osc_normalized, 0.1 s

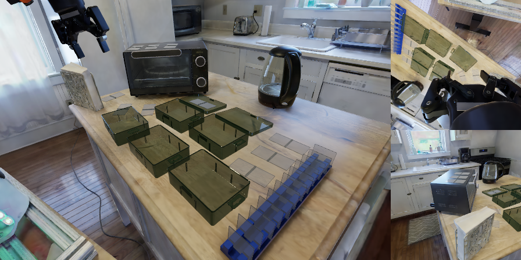R 363 -10 262, 11 -19 -98, -24 95 -21, 88. Camera 9 -560 384, 71 45 -54, 52 -85 -4

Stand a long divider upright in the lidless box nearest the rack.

[0.015, -0.062, -0.027, 0.007, 0.007, 0.035, -0.87]
